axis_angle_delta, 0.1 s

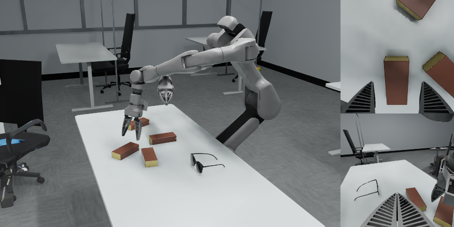R 361 -69 246, 28 90 -34, 95 -30 -1, 0. L 593 -19 92, 23 17 -96, -57 82 0, 97. Camera 983 1685 861, -32 -88 -34, -94 35 0

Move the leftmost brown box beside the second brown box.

right rotation: 0.42 0.87 -0.26 0.1
left position: 0.2 0.1 0.1; rotation: 0.20 -0.95 0.23 0.2; gripper: 9.8
